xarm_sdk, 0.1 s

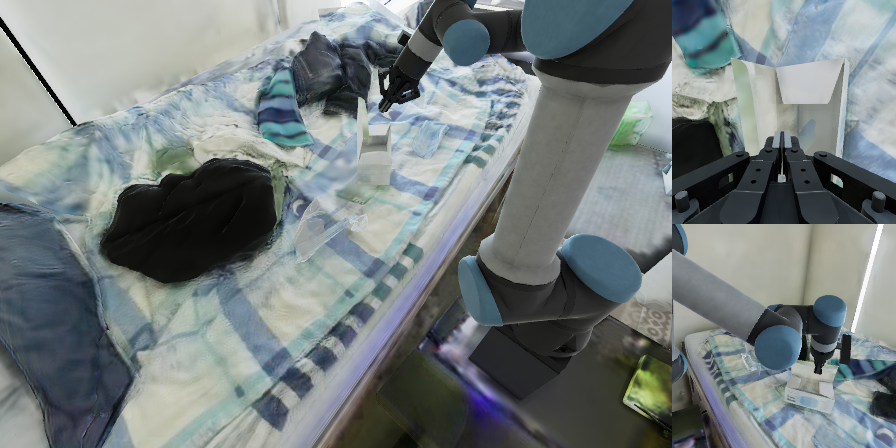R 579 -158 260, 36 31 -88, -66 -58 -47, 1. Camera 70 503 747, 48 -44 -76, -70 -71 -4
arm.set_servo_cartesian([579.1, -157.8, 259.5, -151.7, 0.0, -48.7])
arm.set_gripper_position(11)

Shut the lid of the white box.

arm.set_servo_cartesian([563.2, -146.3, 284.0, -151.7, -0.2, -48.7])
arm.set_gripper_position(0)
